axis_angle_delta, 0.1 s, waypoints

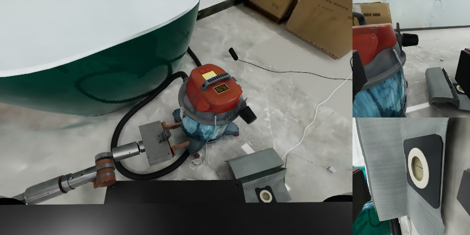R 169 -495 61, 91 9 -40, -40 -5 -92, 72. L 417 -26 417, 33 -94 -4, -94 -33 0, 71. Base. Camera 155 1 994, 50 -1 -86, -1 -100 1

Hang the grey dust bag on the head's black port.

right position: 0.1 0.0 -0.3; rotation: 0.88 0.29 -0.38 0.3; gripper: 7.2
left position: 0.0 0.0 0.0; rotation: 0.52 0.72 0.45 0.4; gripper: 7.2
base: 0.0 0.0 0.0
